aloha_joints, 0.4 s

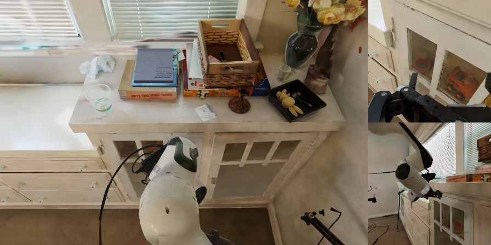R joints 1 5 -7 -137 127 147 28, 612 -4 280, 81 36 -47, 44 -90 8, 88. Camera 96 -23 1143, 59 -14 -79, -23 -97 0
[0.016, 0.084, -0.120, -2.399, 2.224, 2.568, 0.486, 1.00]

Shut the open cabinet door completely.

[0.022, 0.064, -0.126, -2.419, 2.234, 2.564, 0.471, 1.00]
